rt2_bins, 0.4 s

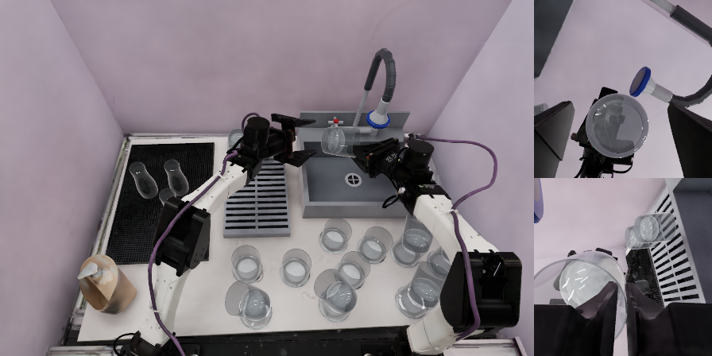R 486 -203 250, 85 44 -29, -21 -22 -95, 6. L 539 -87 247, 57 -79 -22, 48 10 87, 85. Camera -85 46 934, 57 -1 -82, 0 -100 1

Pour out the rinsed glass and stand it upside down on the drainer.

0 128 128 128 128 128 128 255 128 128 128 128 128 128 0
